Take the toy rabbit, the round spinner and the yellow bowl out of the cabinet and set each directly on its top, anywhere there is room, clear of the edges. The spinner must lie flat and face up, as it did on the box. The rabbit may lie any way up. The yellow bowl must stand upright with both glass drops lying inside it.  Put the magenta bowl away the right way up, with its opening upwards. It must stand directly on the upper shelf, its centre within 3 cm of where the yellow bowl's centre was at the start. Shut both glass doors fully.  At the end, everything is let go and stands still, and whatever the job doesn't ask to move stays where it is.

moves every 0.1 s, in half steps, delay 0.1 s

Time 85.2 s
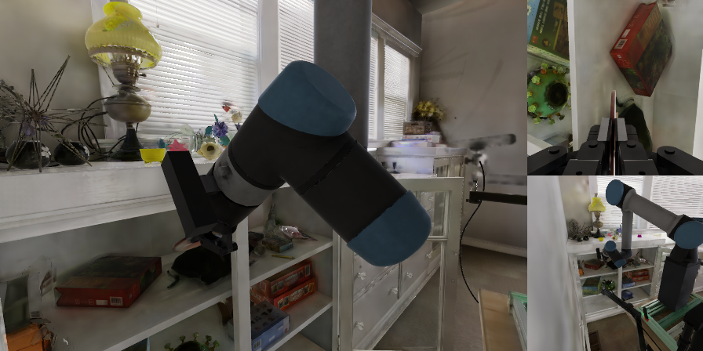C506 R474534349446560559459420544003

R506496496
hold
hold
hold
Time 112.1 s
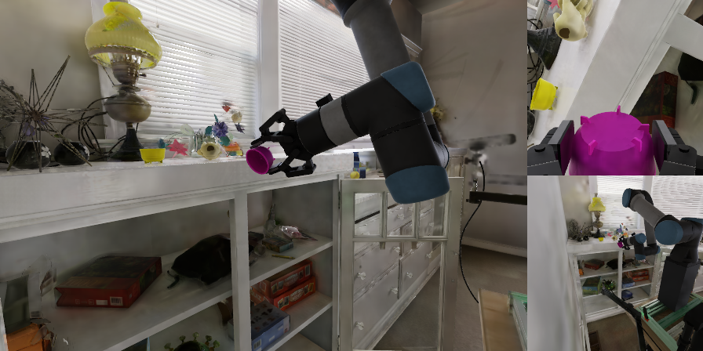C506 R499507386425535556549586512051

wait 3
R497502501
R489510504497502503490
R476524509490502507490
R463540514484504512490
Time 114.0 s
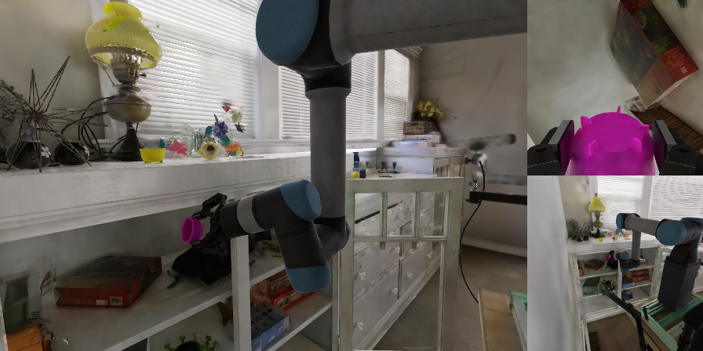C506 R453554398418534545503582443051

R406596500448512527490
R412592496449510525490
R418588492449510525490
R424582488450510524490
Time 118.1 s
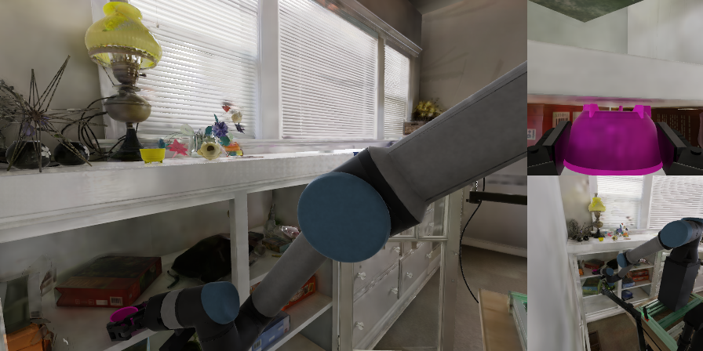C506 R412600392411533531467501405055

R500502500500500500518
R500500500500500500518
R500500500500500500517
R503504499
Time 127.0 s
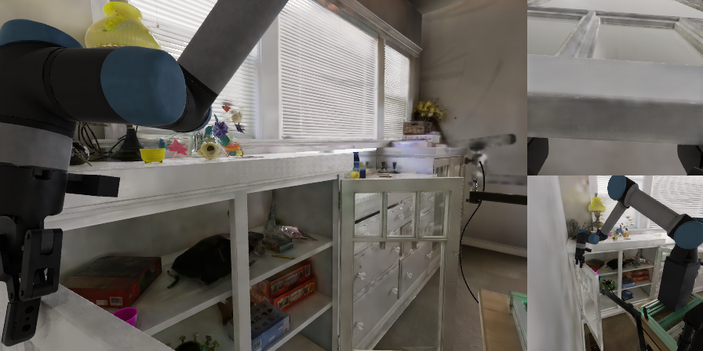C506 R433545310492598482591500458085

R504500535518476495500
R503500532517476492500
R505500533519476493500
R503500532520474496500
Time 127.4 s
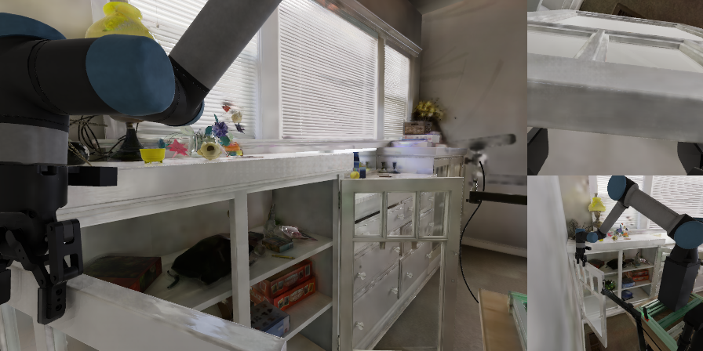C506 R434545316498600491596500472085

R504502530519476497500
R499502530519476497500
R501502531521474496500
R499502526519476497500
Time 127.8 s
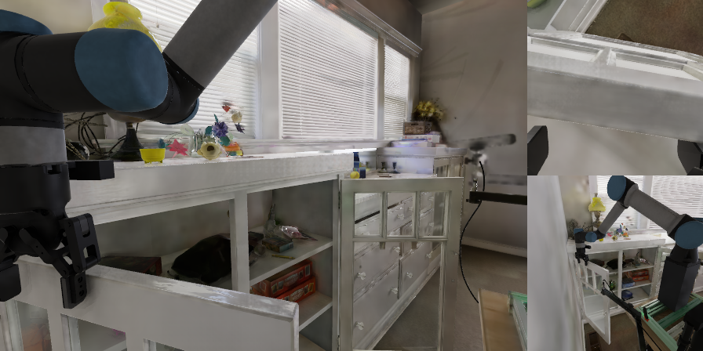C506 R434546321500600504599501487085

R500502529519476497500
R498504530521474498500
R497504525518478499500
R495504526519476502500
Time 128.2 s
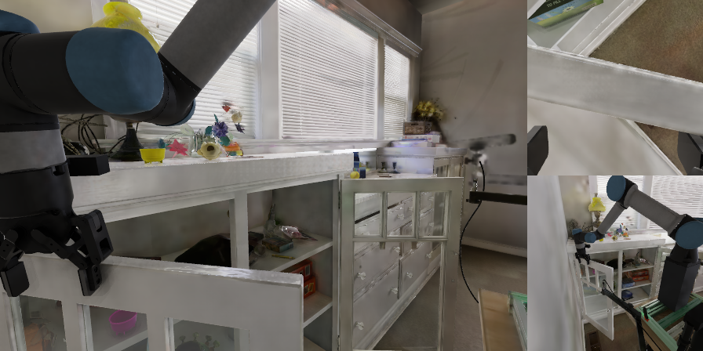C506 R434546327500599516600500503085

R494504528521472503500
R498504523519476502500
R498504523519476502500
R498504528521474503500
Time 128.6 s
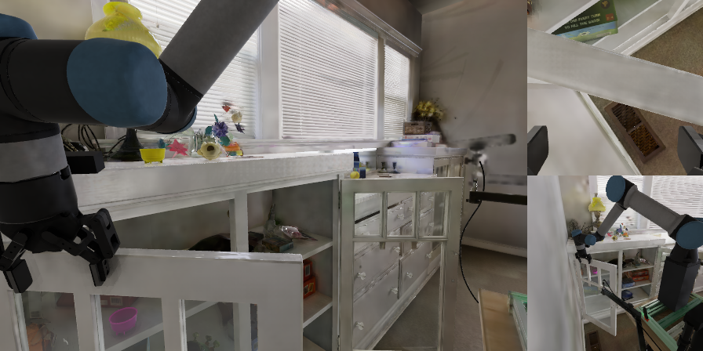C506 R434546331495596526599501516085

R496504523517476501500
R501504522518476504500
R502504525519474506500
R504506535526466510500
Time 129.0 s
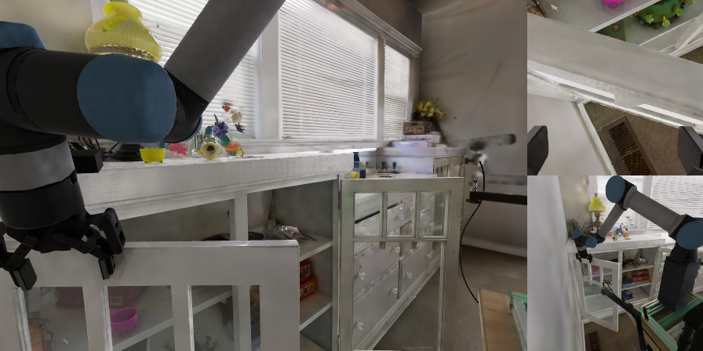C506 R433546335487592536594500533085

R504506535526466510500
R505506524516478507500
R505504522516478507500
R506504525516476509500
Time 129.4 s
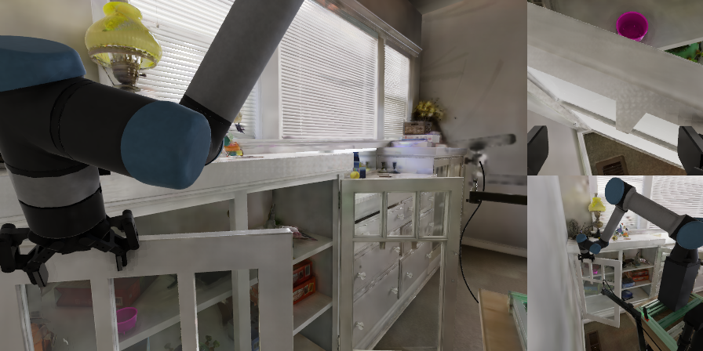C506 R433546340475586544588501548085

R506504525516476507500
R506504527514478508500
R504504530515476511500
R505506528515478511500
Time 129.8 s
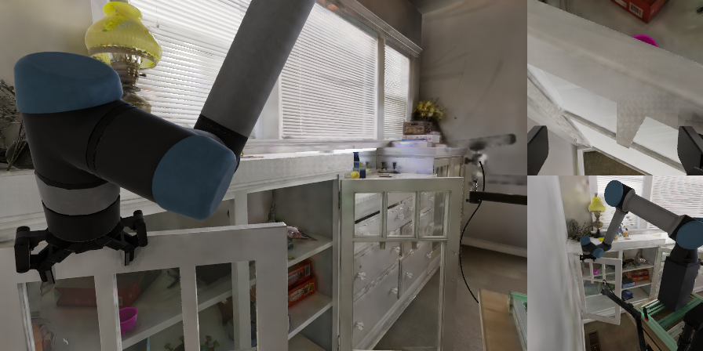C506 R434547344462579548579501561085

R505506528515476511500
R504504530515476511500
R505504528513476510500
R503504528510478511500
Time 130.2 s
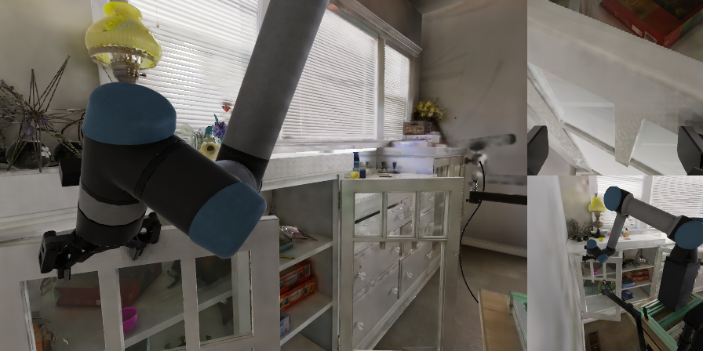C506 R435547349449571548569500573085

R500506529508476510500
R501506531508474510500
R499506530508474510500
R499504532508474512500
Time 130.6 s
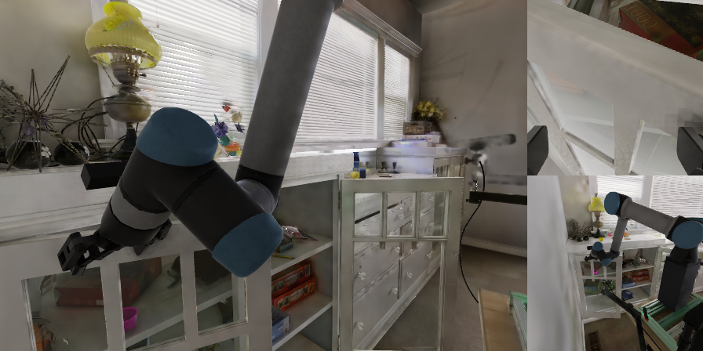C506 R434547353438565543557501582085

R499506532508474512500
R499504532508476512500
R499506532508476512500
R497506531508474512500
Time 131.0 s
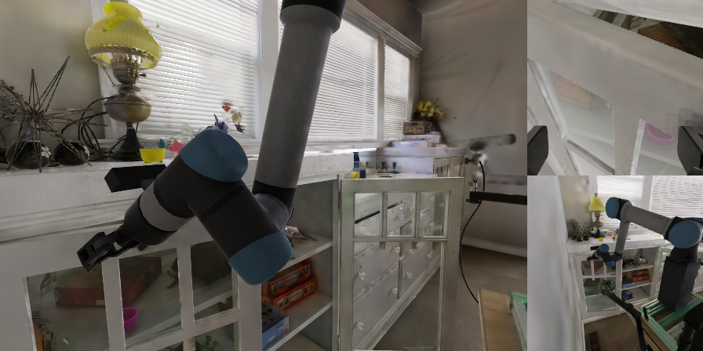C506 R434547359426557535543501590085

R495506531505478509500
R494504528503482508500
R493502525501486507500
R492502523503486508500
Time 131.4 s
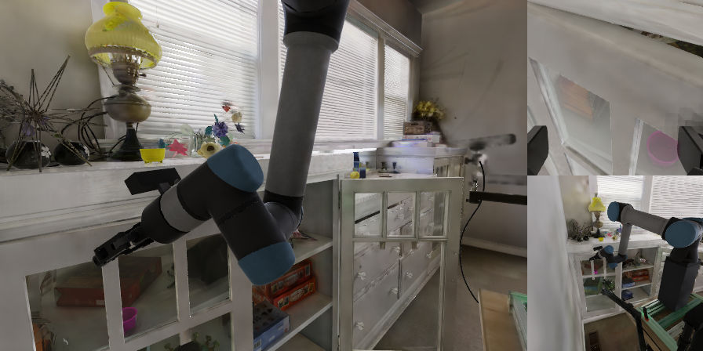C506 R433548363419552527532500595085

R493502521502488505500
R494502519502490505500
R498502514501492503500
R496502514
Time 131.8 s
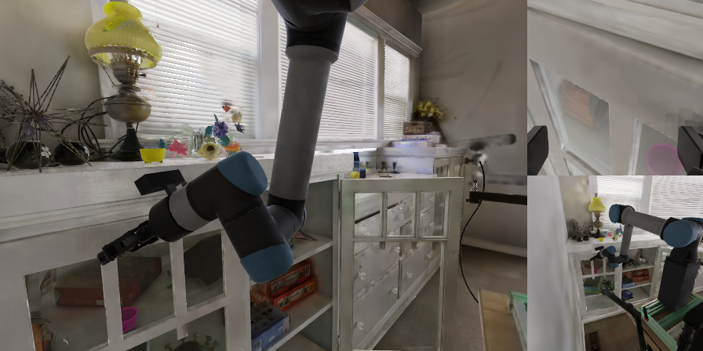C506 R432548366416549522525500597085

R494502513501496503500
R492502512
R494502513
R495502511
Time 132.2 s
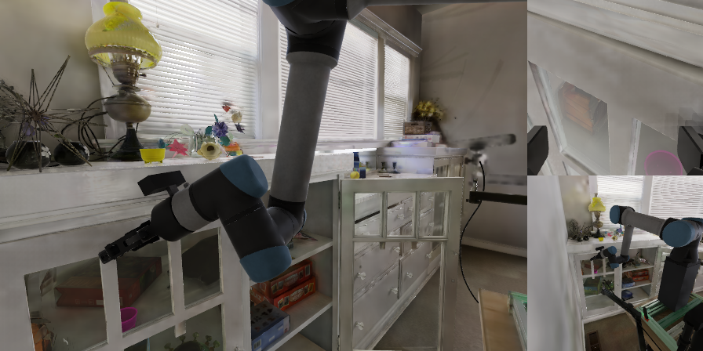C506 R431548368415548520524500597085

R495502511502498501500
R496502509
R496502509
R496502509
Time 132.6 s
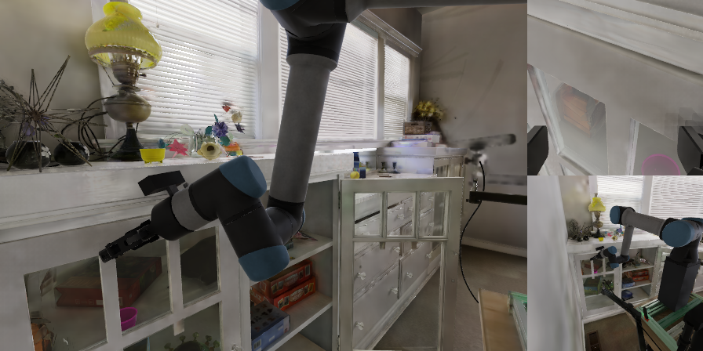C506 R430548369414548520523500597085

R496502509
R496502509500498500500
R496502509
R496500509
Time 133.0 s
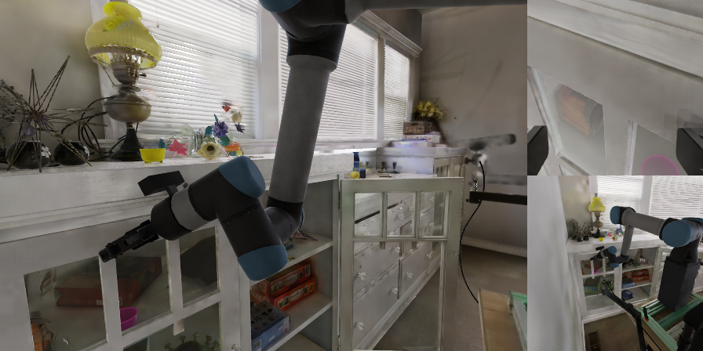C506 R429548370414548519522500598085

R496500509
R496500509
R495498511
R495498511
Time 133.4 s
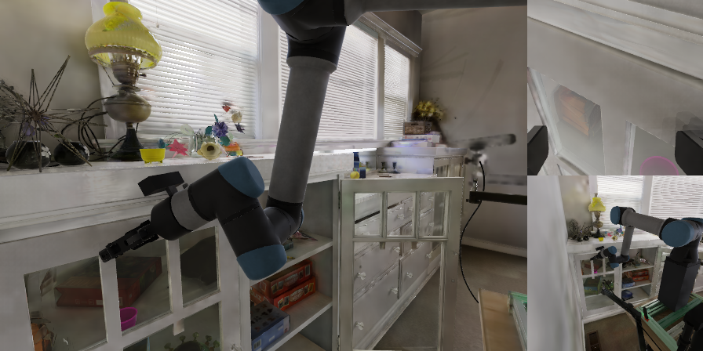C506 R429548370414548519522500598085

R495498511499498502500
R496498509
R497498507
R498498505
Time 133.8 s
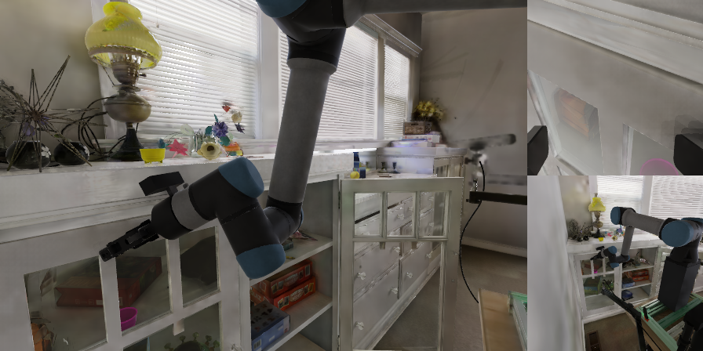C506 R429548371414547518521501598085

R499498506
R499498506
R498500504
hold
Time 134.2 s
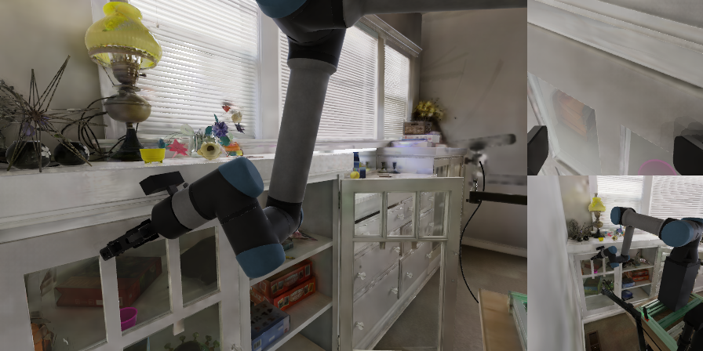C506 R428548372414547518521501598085

hold
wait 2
R530474472
R559448441
R585422428
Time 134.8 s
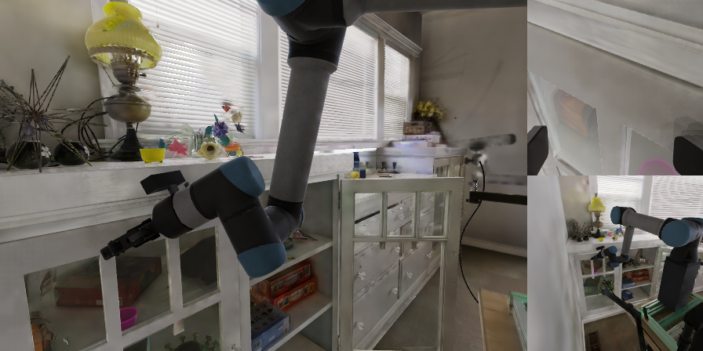C506 R433545367414548518521501598085

R587416438501500498500
R588412485498502490500
R587410521496504485500
R581414563494506480500
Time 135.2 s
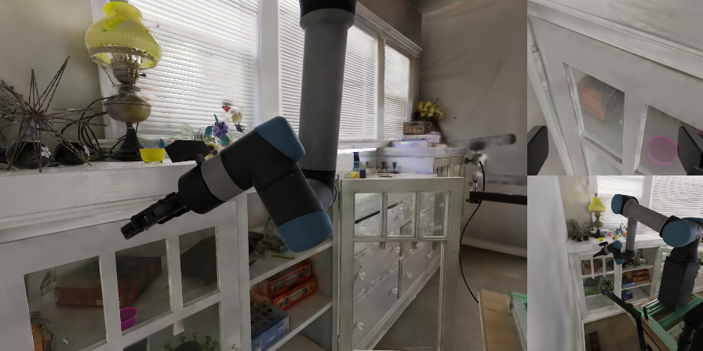C506 R449531363417552519522501597085

R578418576493506477500
R573422586491506476500
R573422586491504476500
R575422586491504476500
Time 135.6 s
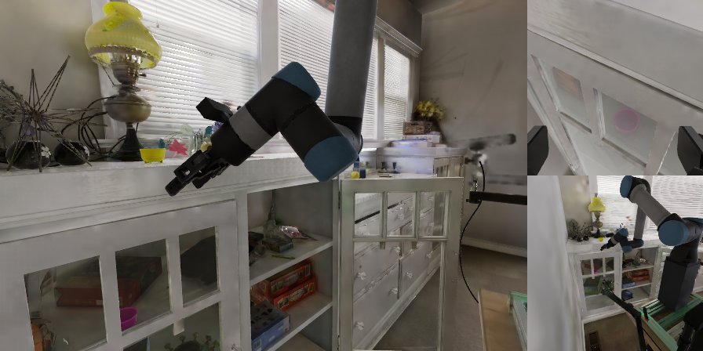C506 R463518377426565518526502597085

R575422586494504475500
R575422586493506477500
R574424584493506477500
R576424585491506476500
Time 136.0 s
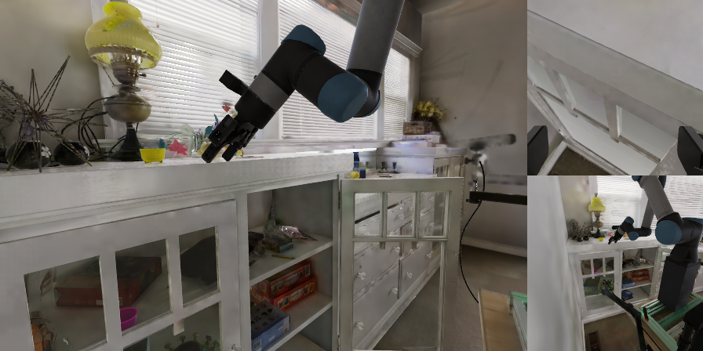C506 R477505393438576517530503595085

R576424585492504474500
R578422585492504474500
R575422586493506477500
R575422586493506477500
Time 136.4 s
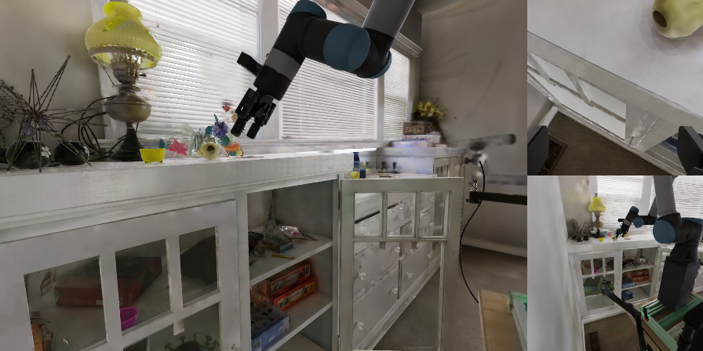C506 R491492408452586514533503594085

R575424586493506477500
R575422586492504474500
R575422586492506474500
R575422586494506475500
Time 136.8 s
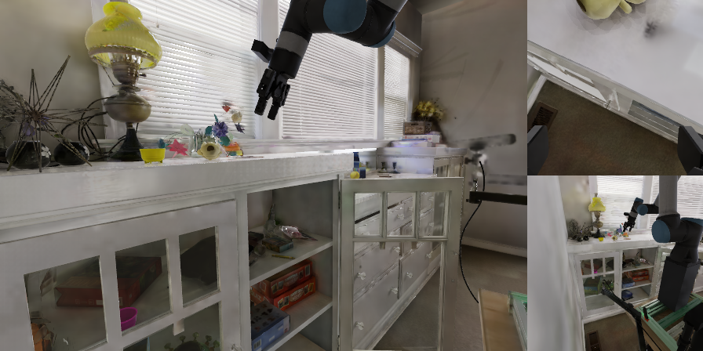C506 R504479424466594510537503593085

R575424586494506475500
R577424587494504475500
R577422587492504474500
R578422585493506477500
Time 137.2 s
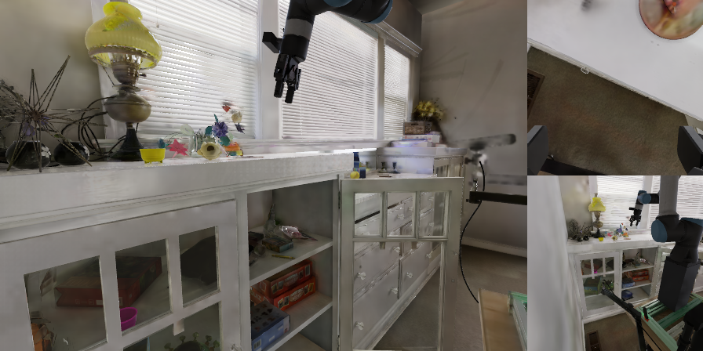C506 R518466440482598507540501592085

R575422586493506477500
R548452554496504485500
R520480524497500492500
hold
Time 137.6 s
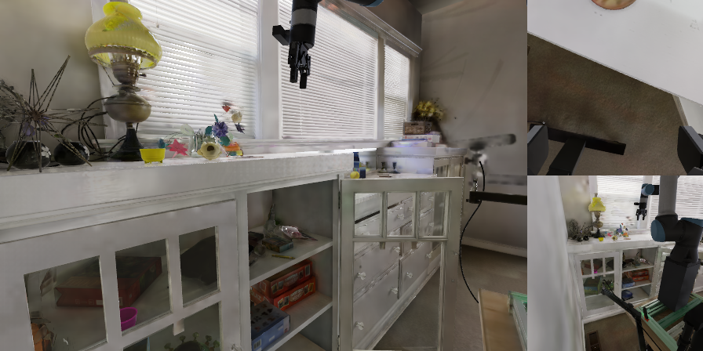C506 R528456450492600504543500590085

hold
hold
hold
R507508519
R533530572
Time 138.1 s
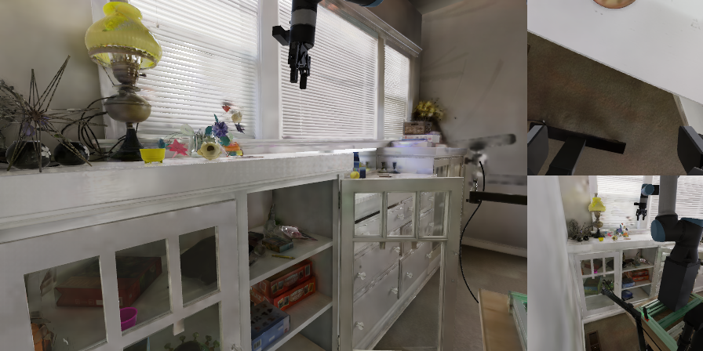C506 R528457451492600503542500591085

R578562649
R633600717
R604576659
R642600673
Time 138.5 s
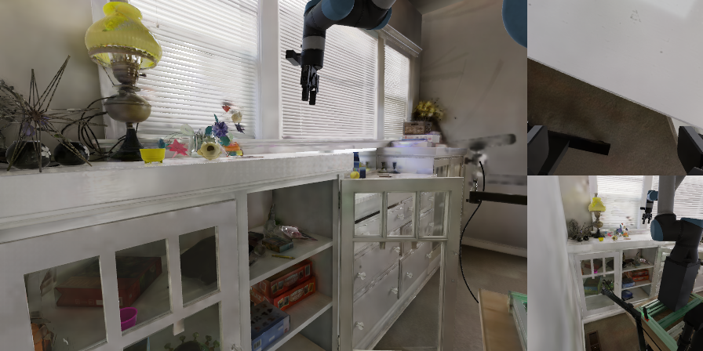C506 R546471481492600503542500591085

R695628690
R678616670
R707630650
R741652637
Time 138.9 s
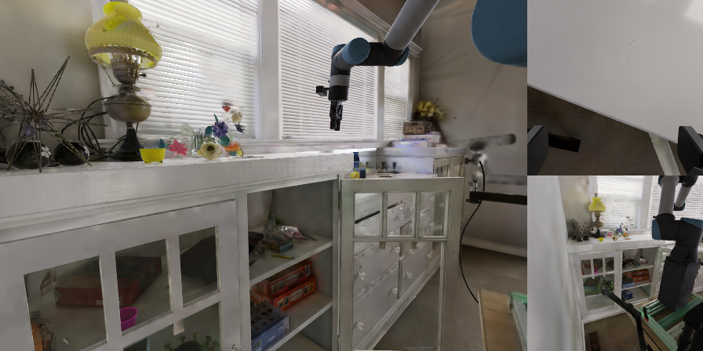C506 R573488507492600503542500591085

R719636622
R710632583
R705628561
R683614551
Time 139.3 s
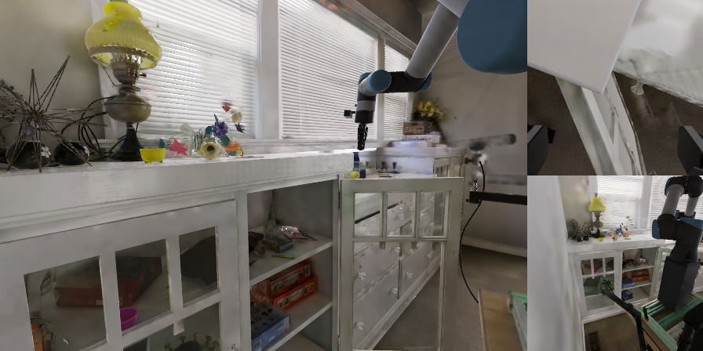C506 R617516528492600503542500591085

R635586526
R585554512
R572546510
R519512502
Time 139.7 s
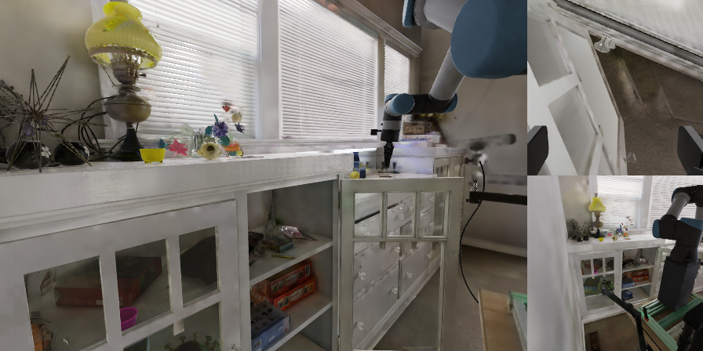C506 R637528531492600503542500591085

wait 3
R500512500
R500524500
R500534500
R500536500
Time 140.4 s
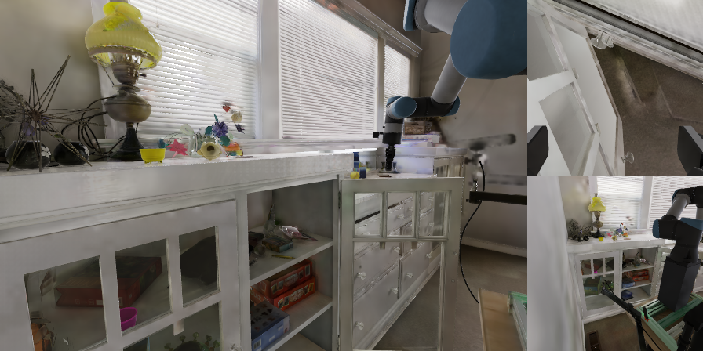C506 R637531531492600503542500591085

R500536500
R500534496
R500532491
R499532488500502500500
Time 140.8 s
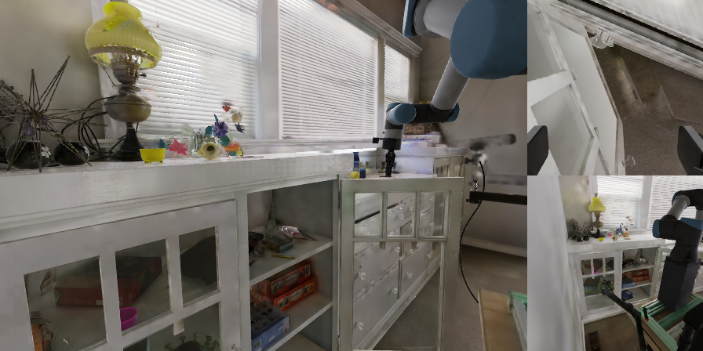C506 R637537531492600504542500591085

R499534487
R499536487
R500526489
R497516481500504500500
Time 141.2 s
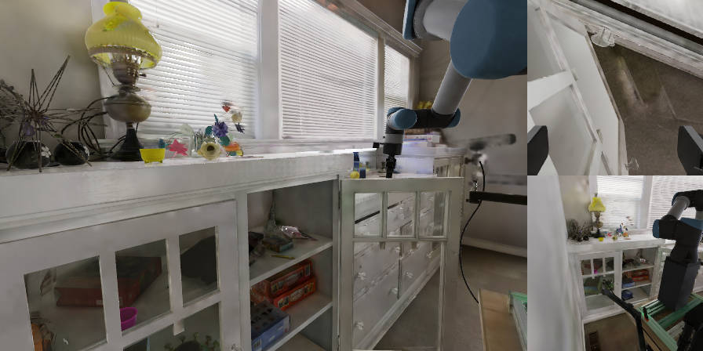C506 R637542529492600504543500590085

R496506474
R494502464499506502500
R494502464499506502500
R496498465501508503500
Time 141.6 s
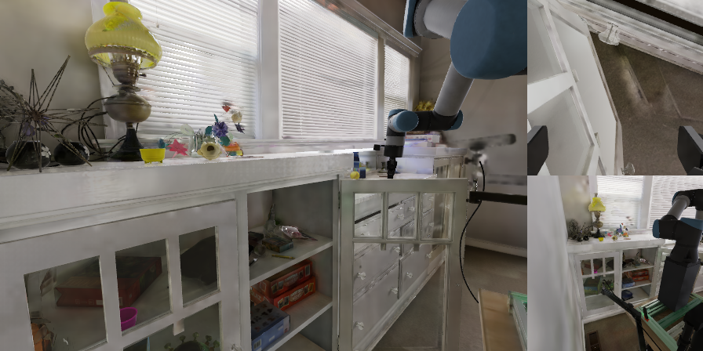C506 R636544524491600504546501589085

R497496468502506501500
R496494470502506501500
R494492469
R498492479
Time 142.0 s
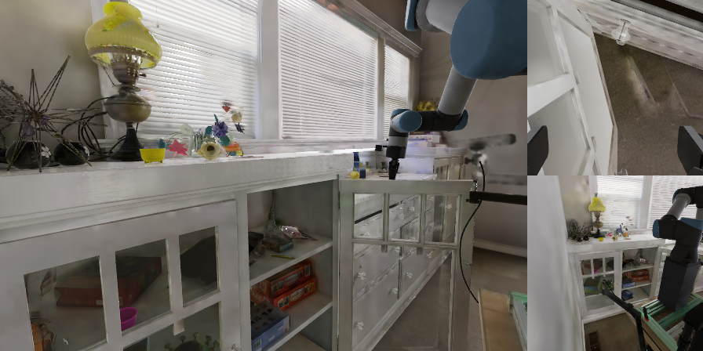C506 R635544518491599505549500587085

R496492480502506501500
R494492480503508503500
R489490471504510506500
R489490471504508506500
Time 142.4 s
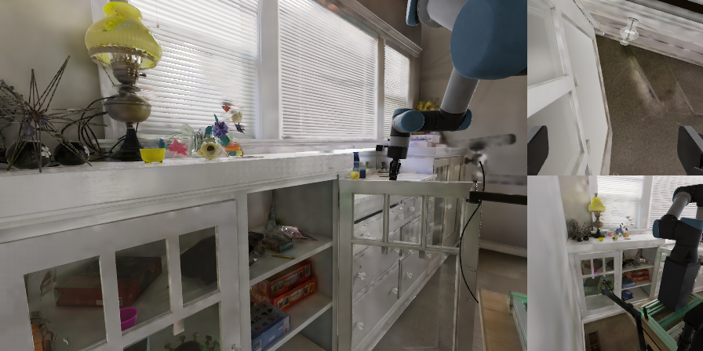C506 R633544513489599506552501586085

R489490471505508504500
R489492471505508504500
R489492471505508504500
R488492473505508504500
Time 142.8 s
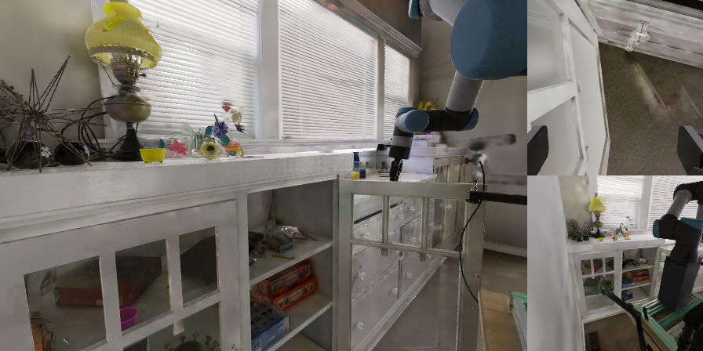C506 R631544508487599509556500583085

R492492483503506503500
R492492483503506503500
R488492482504506506500
R483492475506508507500
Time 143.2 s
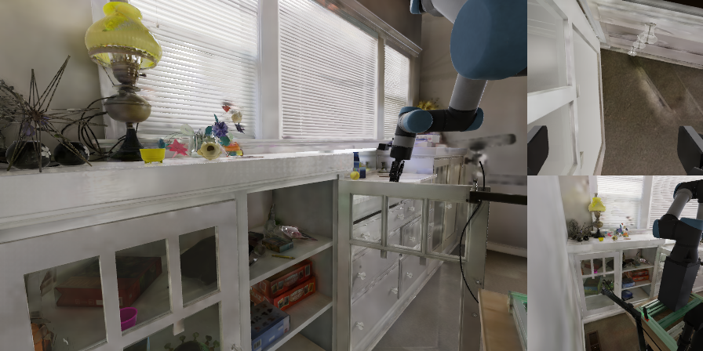C506 R629544504484598511559501581085

R482490477507508508500
R482492477506510505500
R481492474506508507500
R481492474506508507500
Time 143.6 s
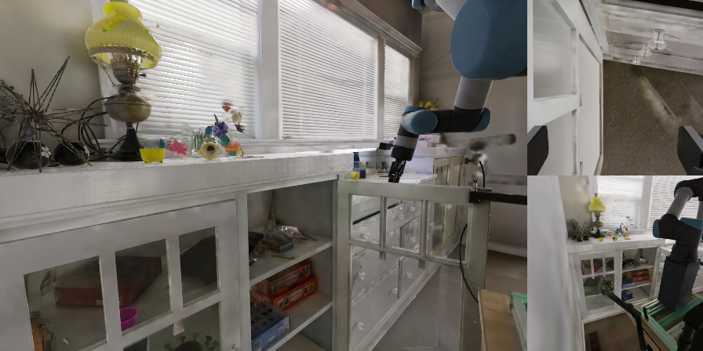C506 R625544499481597515563500578085

R482492477506508507500
R482492481506508505500
R480492482508510506500
R476492480508508506500
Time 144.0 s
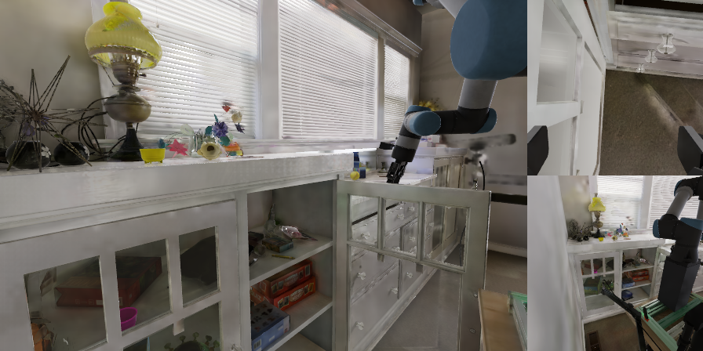C506 R622544495478596519567500575085

R476492480507510508500
R476494480507508508500
R474492480507510508500
R474494480507510508500
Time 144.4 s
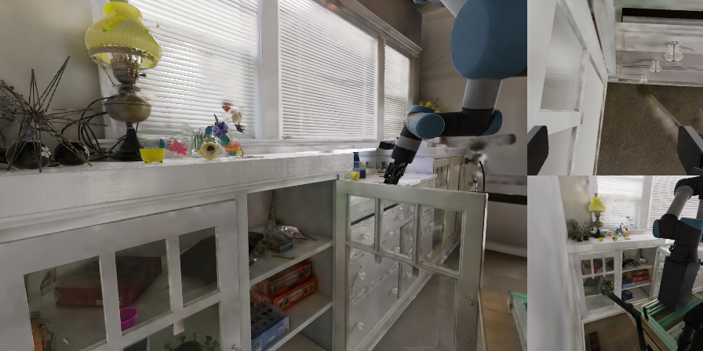C506 R617543491475593525571500571085

R483494488505506504500
R483494490506506505500
R479496488506506505500
R470496484508510506500
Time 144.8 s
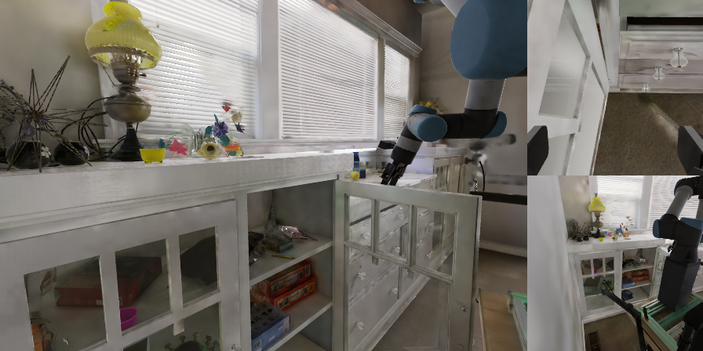C506 R614543489473591530574500567085

R468498483508508506500
R466498483507510508500
R467500481507508508500
R470502484506508507500
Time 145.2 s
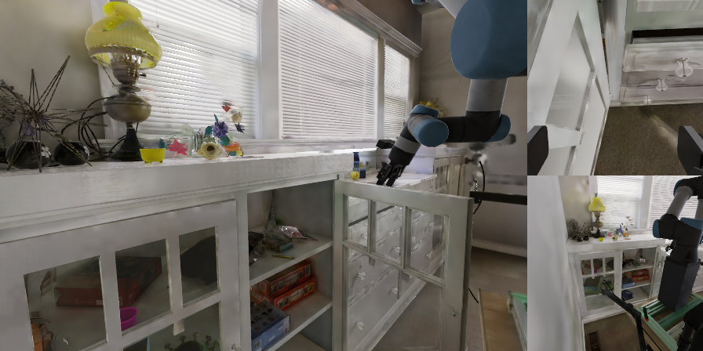C506 R609542486471588536578500563085

R470502484506508505500
R470502484506508507500
R466502483508510506500
R465502484507508508500
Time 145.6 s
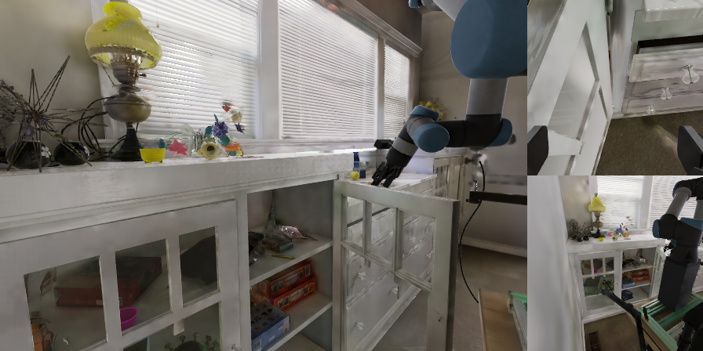C506 R604542484470586542581500559085

R465502484508510506500
R465502484506508507500
R470504484506508505500
R471504487506508505500
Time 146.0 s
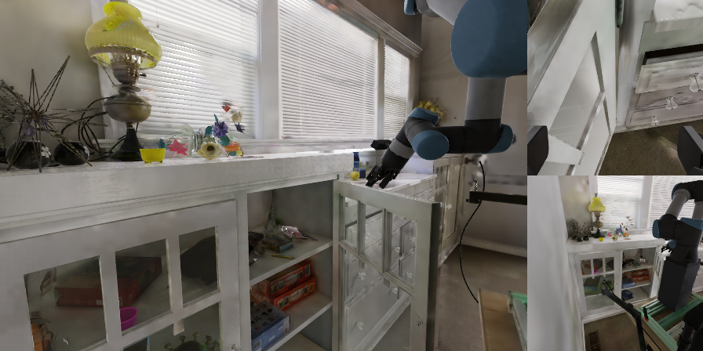C506 R599542482469582548584500554085

R468504488506508505500
R466504489508510506500
R464506488508508506500
R466506487508510506500
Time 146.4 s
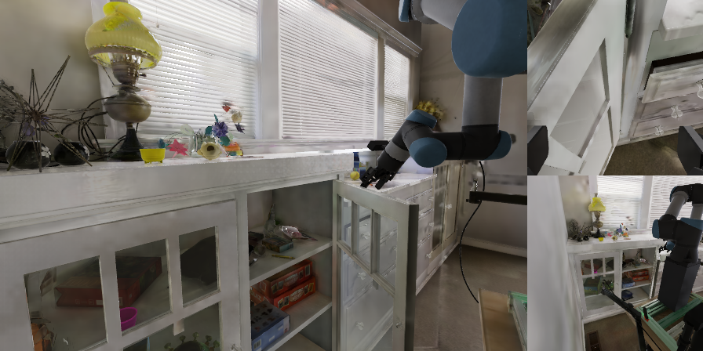C506 R593542480470578554587500549085

R466506487506508505500
R468504488506510505500
R467506492507508503500
R466506493507508503500
